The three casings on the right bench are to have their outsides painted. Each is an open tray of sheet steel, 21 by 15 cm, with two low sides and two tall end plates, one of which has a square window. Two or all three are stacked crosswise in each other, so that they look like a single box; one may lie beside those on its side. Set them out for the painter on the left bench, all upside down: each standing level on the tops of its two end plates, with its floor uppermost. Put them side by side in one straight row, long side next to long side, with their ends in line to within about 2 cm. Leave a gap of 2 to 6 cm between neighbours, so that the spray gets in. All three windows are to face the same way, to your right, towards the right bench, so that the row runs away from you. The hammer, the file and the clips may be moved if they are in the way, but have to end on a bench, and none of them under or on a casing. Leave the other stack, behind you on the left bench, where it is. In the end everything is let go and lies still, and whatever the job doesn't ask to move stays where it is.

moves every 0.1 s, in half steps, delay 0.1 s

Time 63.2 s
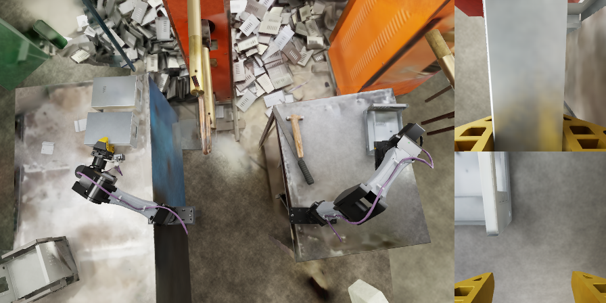C577 R642779309517599503498503400056 L353800333525501597499600499033

R536518549 L500546502
R531534542496500502500 L502548500
R527548534496500502500 L502546500
R516562519 L502538500
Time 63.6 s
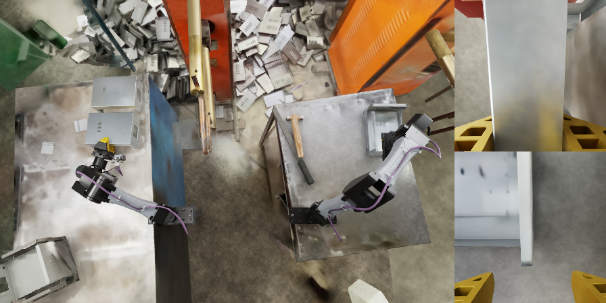C577 R650782317517599503498503400056 L353802333526501597499600499033

R515564513 L500534500
R511556507 L500532500
R502558502 L500532500
R502558500 L502532500
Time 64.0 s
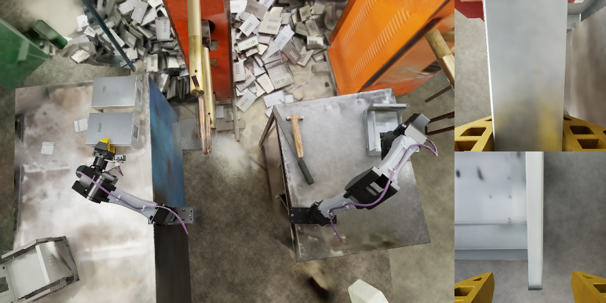C577 R652788319517598503498503400056 L353802333526501597498600499033

R500556496 L502532500
R500550496 L502528500
R500542494 L502518500
R497540492494498504500 L502516500
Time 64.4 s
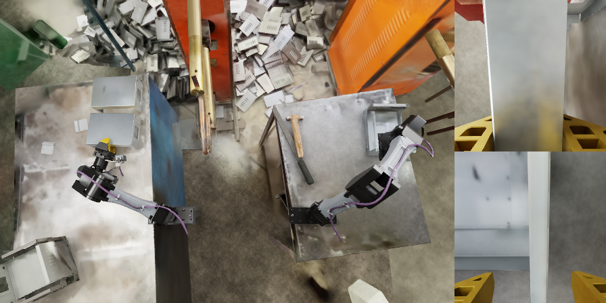C577 R652793320517598503498504400056 L353804333528501596497600500033

R495540490494498504500 L502516500498498494490
R493544487493500507500 L502518500496498494490
R493546485493500507500 L502516500495498492490
R495540486493500507500 L502516500495498492490
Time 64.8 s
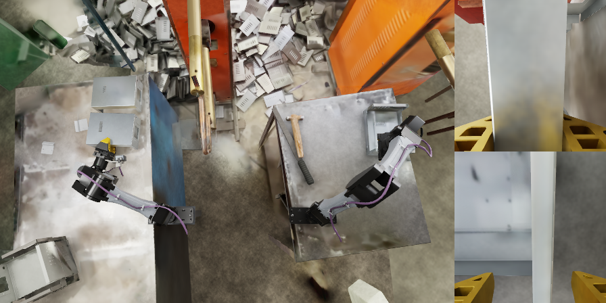C577 R653795320518598503498504400056 L353804333528500596495600501033

R493534487492498505500 L502516500495498492490
R493528489494498504500 L502516500495498492490
R493526489494498504500 L502516500496498494490
R493526487494498504500 L502514500496498494490
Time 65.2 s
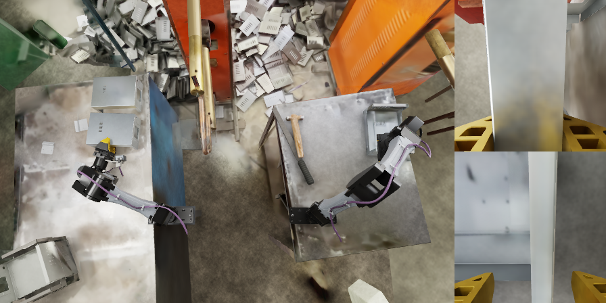C577 R653797320517598503498503400056 L353804333528500596495600501033

R493526487494498504500 L502514500496498494490
R493522489494498504500 L502514500498498494490
R498514494 L502514500
R500506498 L502514500498498494490
